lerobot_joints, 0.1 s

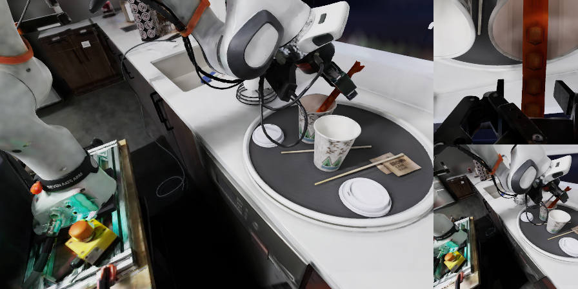R joints -14 20 -6 -125 -19 189 19, 684 -202 158, 64 -21 -74, 31 95 0, 62. Camera 253 -518 447, 21 72 -67, 90 -41 -15
{"j1.pos": -13.8, "j2.pos": 19.6, "j3.pos": -6.0, "j4.pos": -125.3, "j5.pos": -19.3, "j6.pos": 188.8, "j7.pos": 19.2, "grip.pos": 70}

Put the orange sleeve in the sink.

{"j1.pos": -13.8, "j2.pos": 19.5, "j3.pos": -6.0, "j4.pos": -125.3, "j5.pos": -19.3, "j6.pos": 188.8, "j7.pos": 19.2, "grip.pos": 66}
